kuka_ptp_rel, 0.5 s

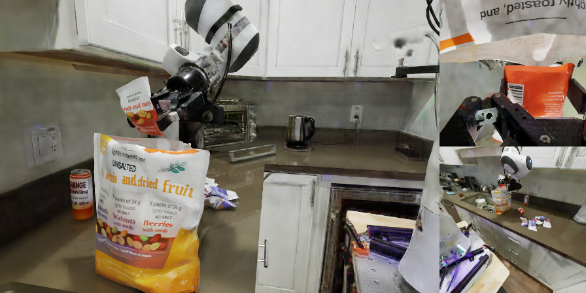R joints -25 2 17 -129 69 108 -128, 530 142 306, 13 88 -46, -99 14 0, 69. Camera 236 527 366, 35 -91 -21, -93 -36 1

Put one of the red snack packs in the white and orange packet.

PTP_REL {A1 0.17, A2 -0.04, A3 -0.17, A4 -0.07, A5 0.00, A6 0.02, A7 -0.02}
GRIP(29.6)
